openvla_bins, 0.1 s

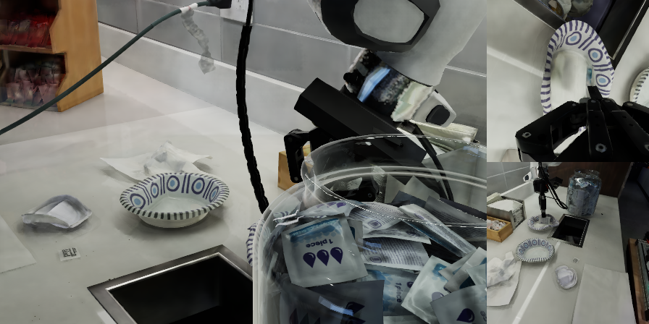R 71 58 780, -44 76 49, -80 -57 17, 0. Camera 406, 0 -93 -36

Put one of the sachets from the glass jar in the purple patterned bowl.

128 128 128 128 128 128 0
